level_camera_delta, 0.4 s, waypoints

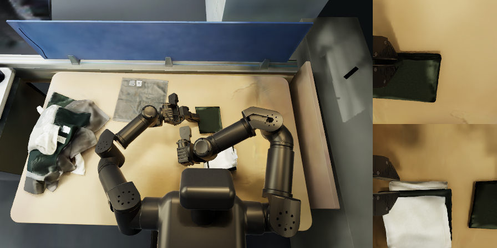R 76 1091 219, 31 95 3, 95 -31 10, 21. L 64 1163 474, 61 79 10, 78 -62 11, 9. Camera 1200, 0 93 36, 100 0 0

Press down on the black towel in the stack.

R503536501501500493499 L449499491500500498491
